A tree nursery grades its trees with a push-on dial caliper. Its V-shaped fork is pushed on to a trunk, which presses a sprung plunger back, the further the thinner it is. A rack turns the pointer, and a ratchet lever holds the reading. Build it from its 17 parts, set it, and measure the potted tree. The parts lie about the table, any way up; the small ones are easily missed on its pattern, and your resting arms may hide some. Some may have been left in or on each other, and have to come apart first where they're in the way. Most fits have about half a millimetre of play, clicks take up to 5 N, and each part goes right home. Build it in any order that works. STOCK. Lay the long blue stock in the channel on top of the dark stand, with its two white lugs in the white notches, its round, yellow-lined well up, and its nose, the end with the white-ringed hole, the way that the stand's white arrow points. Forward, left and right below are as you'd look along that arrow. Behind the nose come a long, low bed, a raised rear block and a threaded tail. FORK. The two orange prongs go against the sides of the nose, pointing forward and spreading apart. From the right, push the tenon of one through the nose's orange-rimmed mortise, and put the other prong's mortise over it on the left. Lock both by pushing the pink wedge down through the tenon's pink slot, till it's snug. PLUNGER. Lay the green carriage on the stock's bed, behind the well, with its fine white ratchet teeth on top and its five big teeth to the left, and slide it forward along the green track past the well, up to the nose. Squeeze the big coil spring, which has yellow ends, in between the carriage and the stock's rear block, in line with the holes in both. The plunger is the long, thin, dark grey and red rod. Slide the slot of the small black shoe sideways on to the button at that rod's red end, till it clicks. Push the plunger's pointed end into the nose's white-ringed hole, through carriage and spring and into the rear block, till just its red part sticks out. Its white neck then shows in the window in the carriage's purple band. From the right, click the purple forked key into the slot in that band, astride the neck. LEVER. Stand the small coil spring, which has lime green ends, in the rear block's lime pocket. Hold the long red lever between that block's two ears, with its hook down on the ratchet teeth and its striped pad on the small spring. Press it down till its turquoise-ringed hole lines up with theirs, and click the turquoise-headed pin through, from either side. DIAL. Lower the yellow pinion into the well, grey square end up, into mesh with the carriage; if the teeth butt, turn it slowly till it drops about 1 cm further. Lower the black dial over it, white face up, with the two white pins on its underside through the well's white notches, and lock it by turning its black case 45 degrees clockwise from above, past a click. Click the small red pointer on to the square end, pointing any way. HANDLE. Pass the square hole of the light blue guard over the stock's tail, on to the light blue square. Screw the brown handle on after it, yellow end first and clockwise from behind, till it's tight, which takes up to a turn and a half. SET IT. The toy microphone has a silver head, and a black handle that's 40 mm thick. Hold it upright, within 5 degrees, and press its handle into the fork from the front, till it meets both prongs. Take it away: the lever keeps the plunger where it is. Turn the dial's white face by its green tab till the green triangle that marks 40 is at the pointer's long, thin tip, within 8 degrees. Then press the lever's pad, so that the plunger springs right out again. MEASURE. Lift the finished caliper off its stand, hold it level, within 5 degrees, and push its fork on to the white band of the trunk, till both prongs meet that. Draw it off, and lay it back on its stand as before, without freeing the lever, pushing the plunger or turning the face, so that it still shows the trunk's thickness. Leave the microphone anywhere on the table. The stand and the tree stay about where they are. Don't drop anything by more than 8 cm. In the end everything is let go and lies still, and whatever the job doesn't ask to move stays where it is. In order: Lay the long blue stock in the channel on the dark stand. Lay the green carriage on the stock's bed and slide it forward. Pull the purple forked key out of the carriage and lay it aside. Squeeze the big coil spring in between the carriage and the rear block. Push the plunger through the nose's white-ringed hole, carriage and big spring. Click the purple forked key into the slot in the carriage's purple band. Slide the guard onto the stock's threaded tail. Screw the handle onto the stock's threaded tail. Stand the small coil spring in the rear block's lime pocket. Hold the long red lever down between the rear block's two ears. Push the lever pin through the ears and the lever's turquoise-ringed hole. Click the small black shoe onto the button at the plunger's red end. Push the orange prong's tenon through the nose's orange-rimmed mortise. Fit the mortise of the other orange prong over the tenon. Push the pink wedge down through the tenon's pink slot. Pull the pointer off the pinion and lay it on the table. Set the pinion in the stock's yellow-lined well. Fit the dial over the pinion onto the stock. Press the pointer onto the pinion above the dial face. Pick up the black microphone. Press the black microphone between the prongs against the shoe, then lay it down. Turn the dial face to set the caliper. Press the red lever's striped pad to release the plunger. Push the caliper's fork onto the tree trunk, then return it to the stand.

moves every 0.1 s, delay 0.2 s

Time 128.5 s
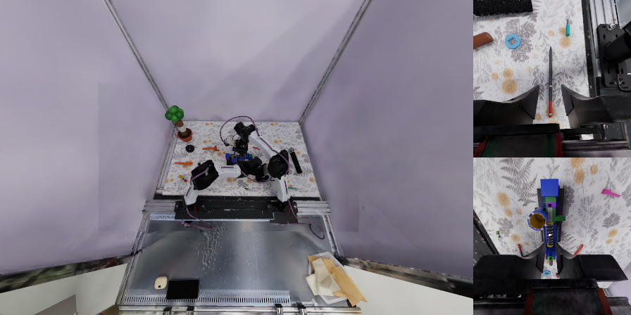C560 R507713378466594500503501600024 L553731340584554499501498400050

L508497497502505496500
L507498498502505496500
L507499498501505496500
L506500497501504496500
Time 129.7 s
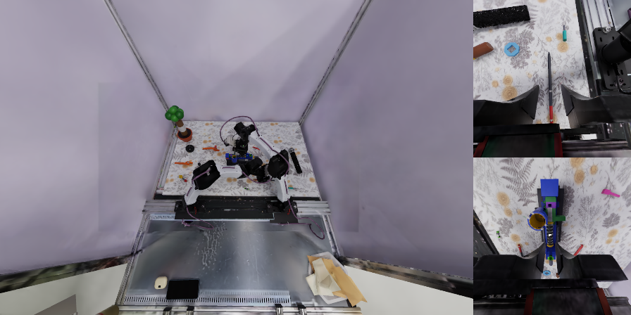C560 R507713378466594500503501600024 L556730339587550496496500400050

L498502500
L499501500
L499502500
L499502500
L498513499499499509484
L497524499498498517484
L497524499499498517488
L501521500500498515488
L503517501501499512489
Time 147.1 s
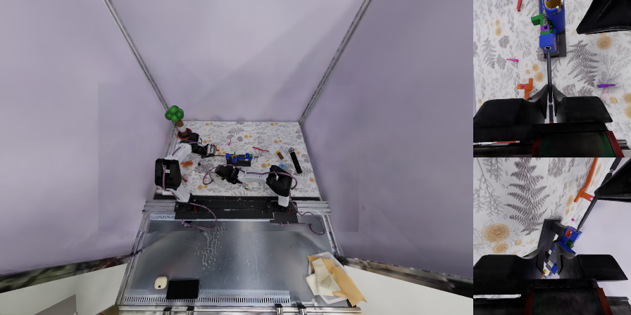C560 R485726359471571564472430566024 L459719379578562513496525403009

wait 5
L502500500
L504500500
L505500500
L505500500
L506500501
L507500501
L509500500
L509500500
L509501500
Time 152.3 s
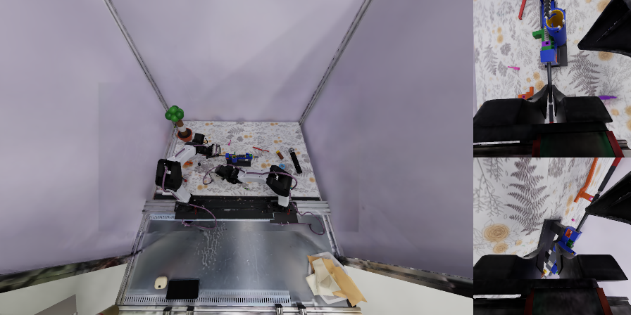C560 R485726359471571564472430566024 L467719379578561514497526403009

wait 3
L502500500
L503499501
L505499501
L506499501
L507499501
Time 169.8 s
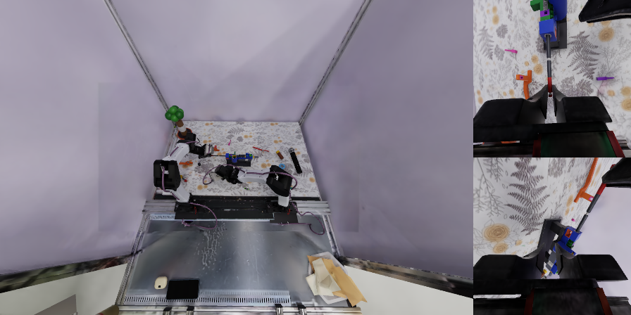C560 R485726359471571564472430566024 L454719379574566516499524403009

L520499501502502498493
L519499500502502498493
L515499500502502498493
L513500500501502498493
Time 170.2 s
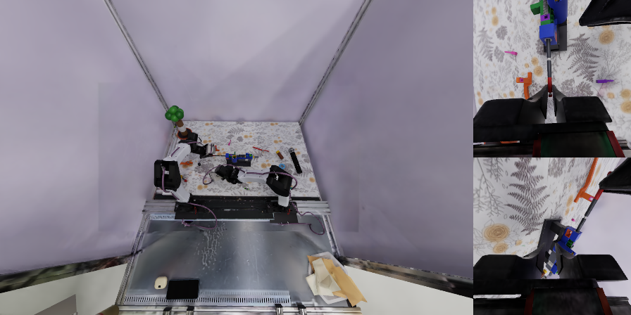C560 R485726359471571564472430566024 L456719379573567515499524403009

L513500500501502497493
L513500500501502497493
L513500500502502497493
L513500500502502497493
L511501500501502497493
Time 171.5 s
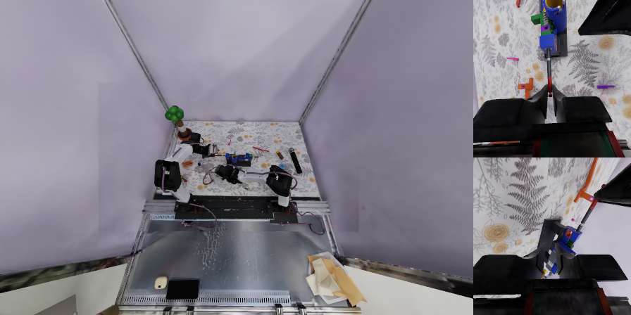C560 R485726359471571564472430566024 L460719379574565515498525403009

hold
hold
hold
L500501500
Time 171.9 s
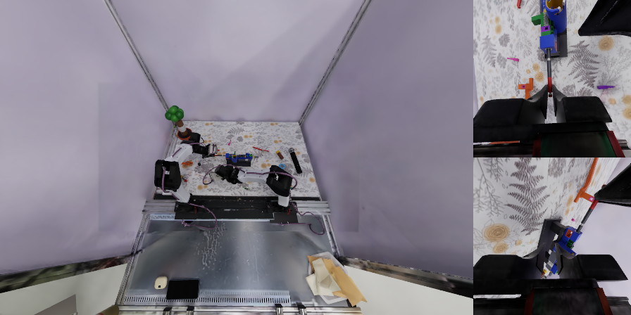C560 R485726359471571564472430566024 L460718379575564515498525403009

L501501500
L504501501
L506501501500499501493
L509501502
L511501502
L511501502
L512501501
L511502500
L512502500501500502493
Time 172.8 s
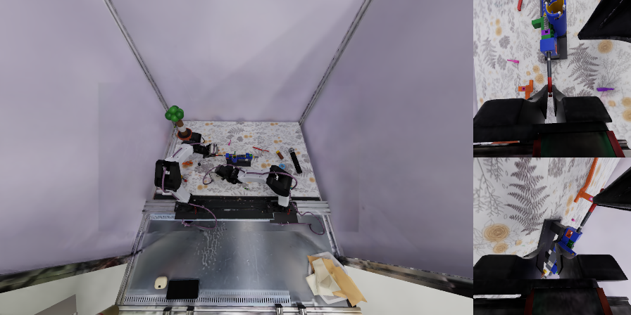C560 R485726359471571564472430566024 L462718379576564515498525403009

L509502501
L506502501
L504502501
L503502500
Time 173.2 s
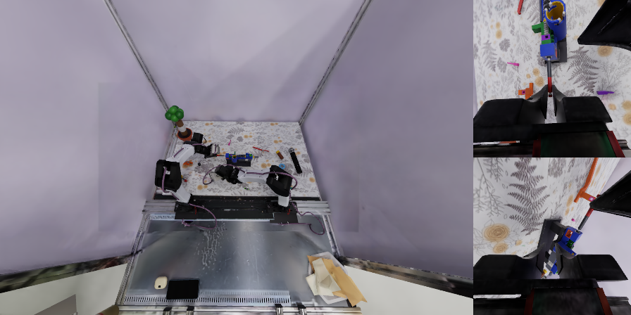C560 R485726359471571564472430566024 L465718378576563514497525403009

L502502501
L502502501500499503493
L501502501
L500502501
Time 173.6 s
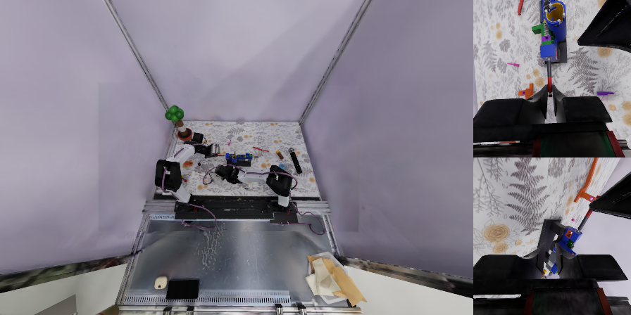C560 R485726359471571564472430566024 L465718378576563514497525403009

L499502501
L499502501
L499502501
L498501501
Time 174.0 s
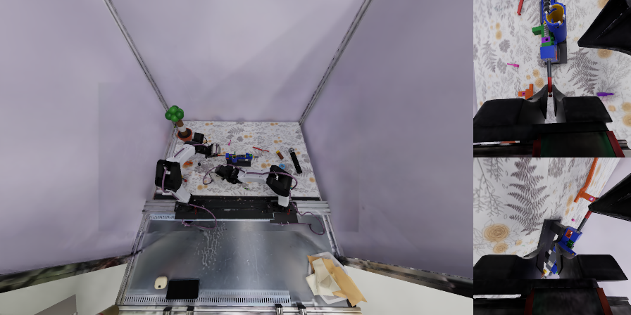C560 R485726359471571564472430566024 L466718378576564514498525403009

hold
hold
hold
L500500501
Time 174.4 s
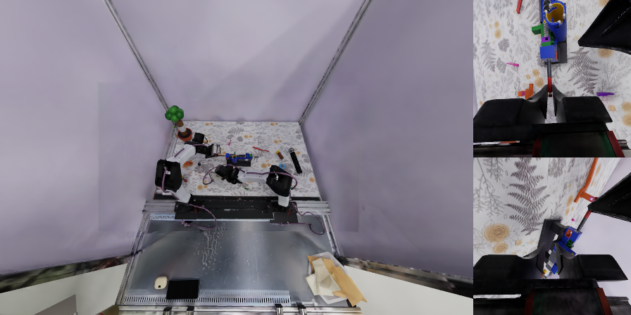C560 R485726359471571564472430566024 L466719378575565515498525403009

L501500502
L504500502
L506499502
L509499502
L511498502
L509498501
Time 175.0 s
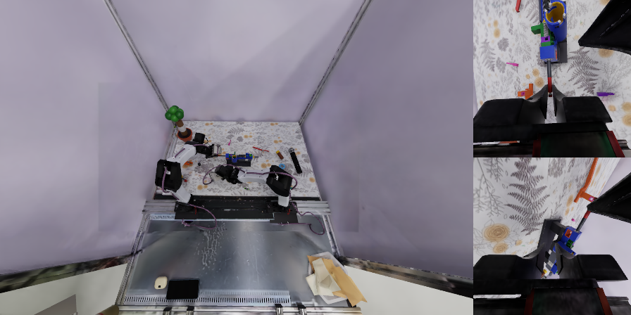C560 R485726359471571564472430566024 L466719378574566515497525403009

L509498501
L511498500
L512499500
L510499500
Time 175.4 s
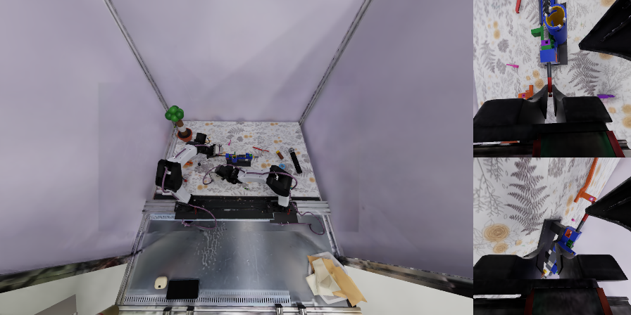C560 R485726359471571564472430566024 L468719378573566515497525403009

L508499500
L506499500
L505499500
L505499500
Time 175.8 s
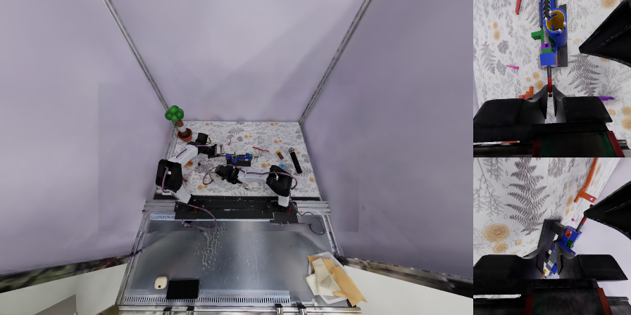C560 R485726359471571564472430566024 L470719378573567515497525403009

L505499500
L504499500
L504499500
L504499500
L503499500
hold
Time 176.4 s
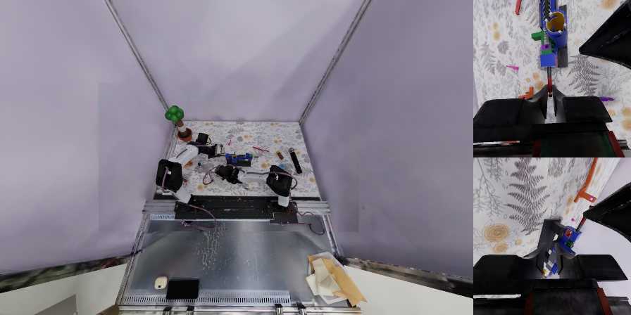C560 R485726359471571564472430566024 L470719378573567515497525403009

hold
hold
hold
hold
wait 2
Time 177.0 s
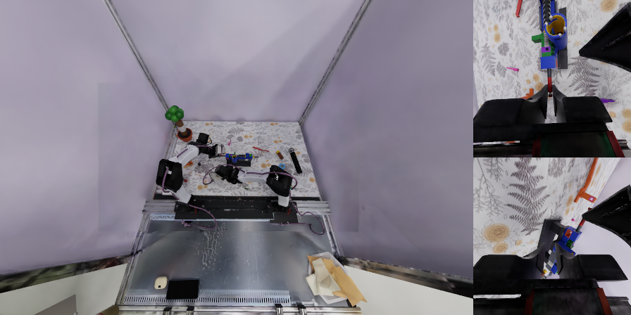C560 R485726359471571564472430566024 L471719378573566515497525403009

hold
hold
hold
L501500500
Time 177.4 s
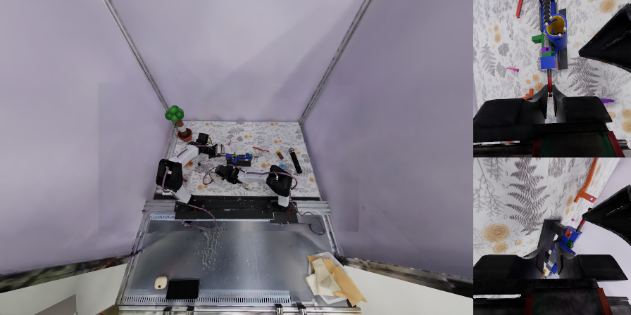C560 R485726359471571564472430566024 L471719378574566515497525403009

L501500501501499501493
L504500501
L505500501
L507500501
L509499501
L511500501
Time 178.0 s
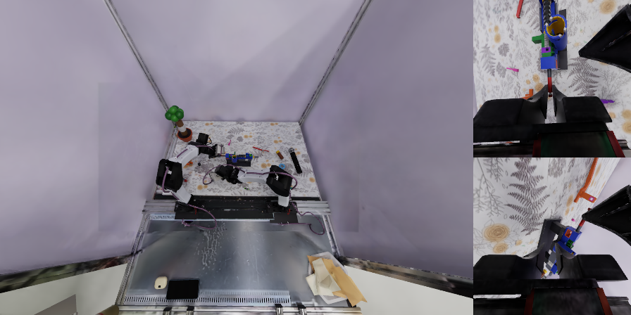C560 R485726359471571564472430566024 L471719378574565515498524403009

L513500500501500501493
L510500500
L506501500
L504502501
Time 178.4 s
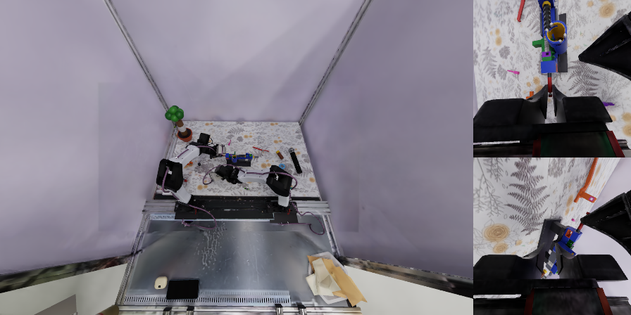C560 R485726359471571564472430566024 L474719378575565515497525403009

L504502501
L504502501
L502502501
hold
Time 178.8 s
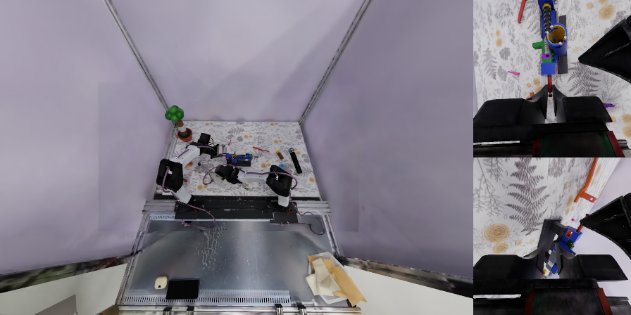C560 R485726359471571564472430566024 L475718378575564515497525403009

L499502501
L499502501
L499502501
hold
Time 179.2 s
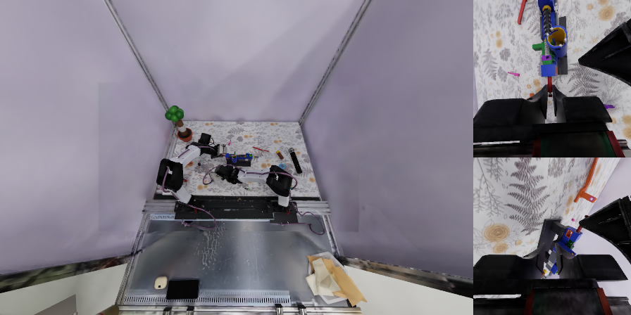C560 R485726359471571564472430566024 L475719378575564515497525403009

hold
hold
hold
hold
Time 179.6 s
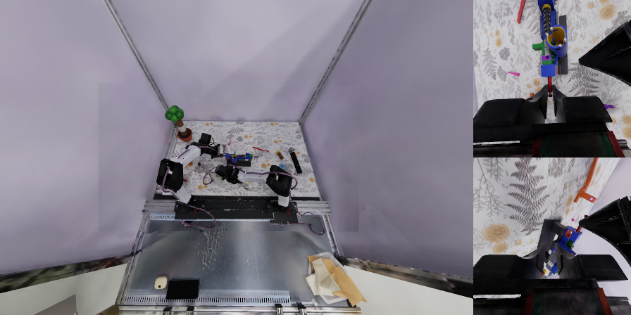C560 R485726359471571564472430566024 L475719378574565515498525403009

hold
L500500500
L501500500
hold
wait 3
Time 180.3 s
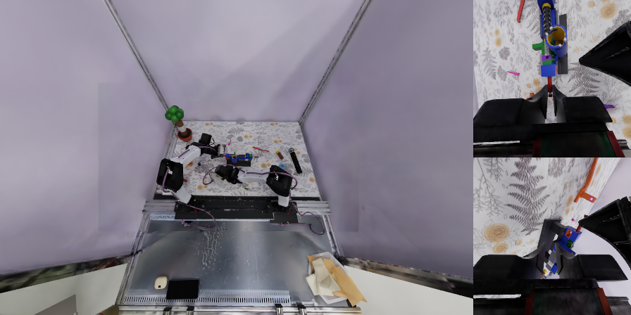C560 R485726359471571564472430566024 L475719378574566515498525403009

L502499500
L502499500
L502499500
L502499500
L502499500
hold
L498499500
L498499500
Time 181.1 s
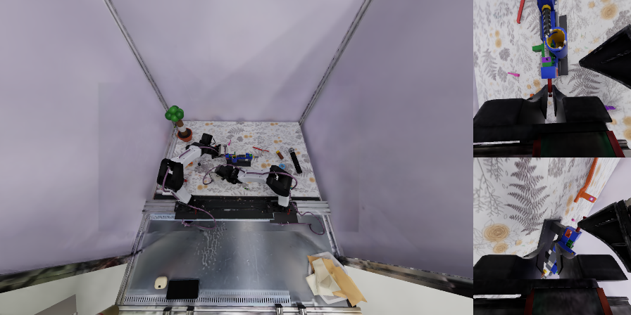C560 R485726359471571564472430566024 L476719378574566515497526403009

L498499500
L498499500
L498499500
L498499500
L498499500
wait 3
L498500500
L496500500499499500493
L496500500
L496500500
L497500500
L498500501
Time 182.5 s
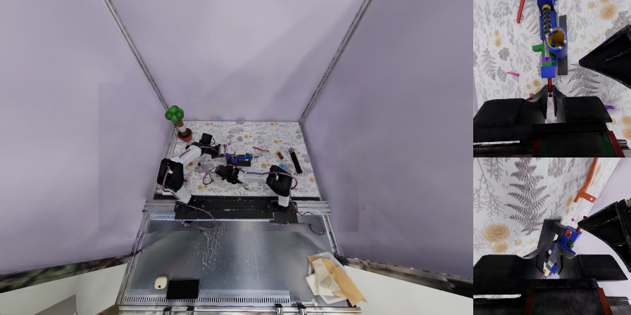C560 R485726359471571564472430566024 L476719378574566515498525403009

L498500500
L498500500
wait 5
L498500499500500501514
L498501497499501501510
L495497494498501501509
L493491492
L491480496
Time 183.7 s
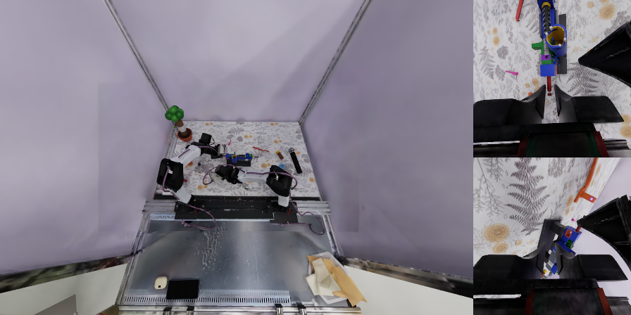C560 R485726359471571564472430566024 L475719378574566514498523403019

L489471500504501500500
L492475500504501500500
L497484498504502500500
L501495496
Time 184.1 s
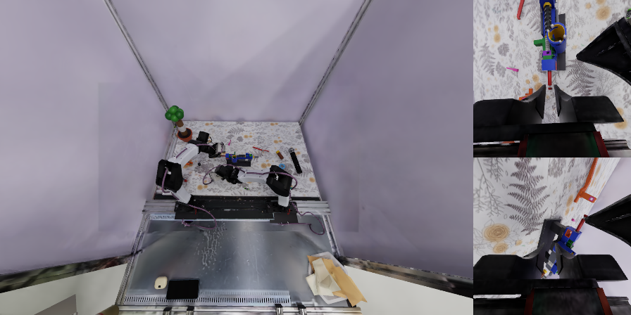C560 R485726359471571564472430566024 L471714378574566514499522402019

L502499497
L503499499
L503498500
L502498500
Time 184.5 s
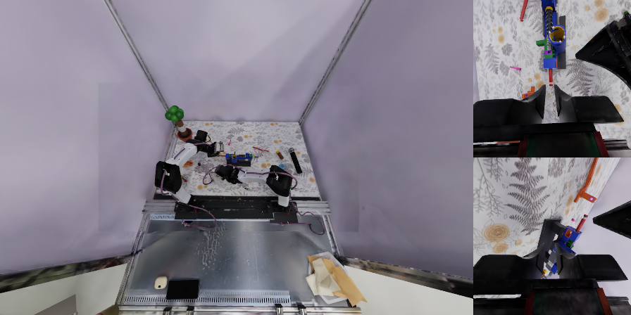C560 R485726359471571564472430566024 L470712377574566514499522403019

L502498501
L502498500
L502498500
L501499500
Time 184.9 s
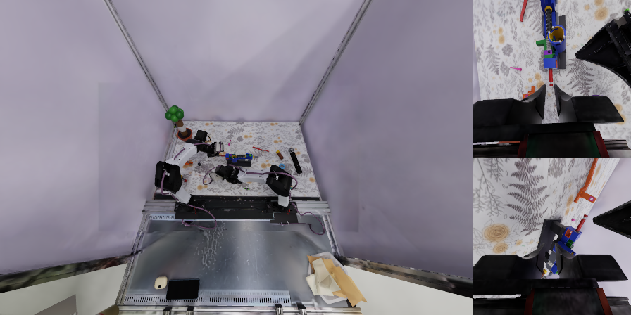C560 R485726359471571564472430566024 L470712377574566514498523403019

L502499500
L501501501
hold
hold
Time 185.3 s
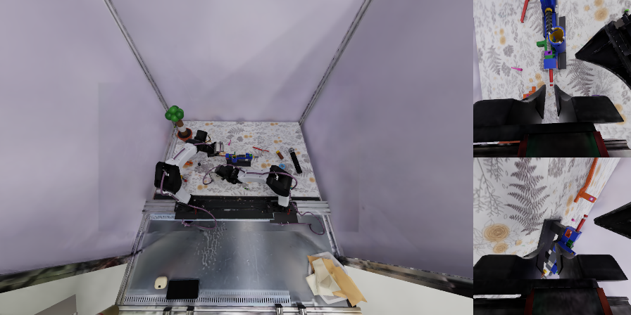C560 R485726359471571564472430566024 L471711377574566515498524403019

hold
hold
hold
L499502500
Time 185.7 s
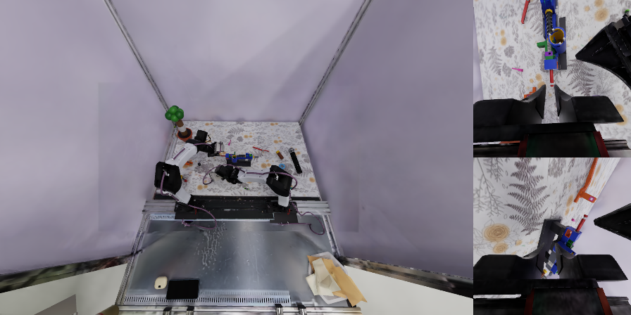C560 R485726359471571564472430566024 L471711378574565515498525403019

L498505501500500500495
L496507502501500500495
L494512503501500500492
L491516502500500500495
L489520500498500500494
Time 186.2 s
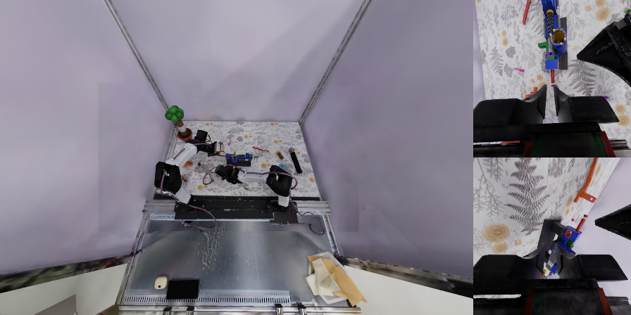C560 R485726359471571564472430566024 L471711378574565516497527404014

L488522501
L491519500
L493520498496500499496
L494520497496500499500
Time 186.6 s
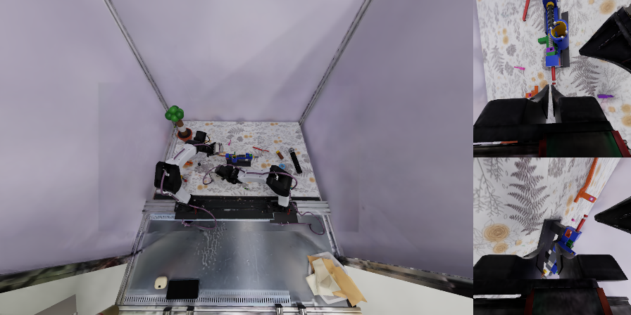C560 R485726359471571564472430566024 L469713379574565517497529404004

L494519497496500499500
L496518497495500499500
L499516496495500499500
L501515495495500499500
